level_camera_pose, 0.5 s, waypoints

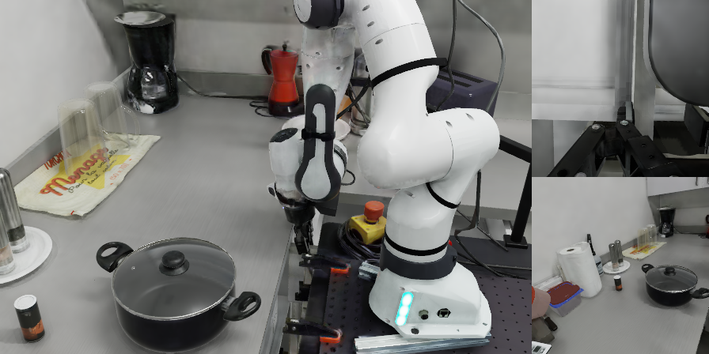R 110 887 1154, 21 98 -4, -18 0 -98, 51. Camera 834, 0 50 87, 100 0 0
R527722539521598496482500402051

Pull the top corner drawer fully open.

R522721518520598495481499402050
